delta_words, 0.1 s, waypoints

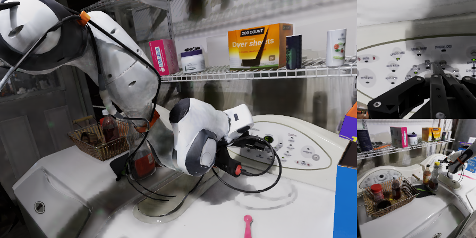R 218 328 677, 69 57 45, -54 0 84, 0. Camera 416, -4 29 96, 99 13 0

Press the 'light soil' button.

R right 9 down 14 near 13 cw 1 tipright 1 close 1
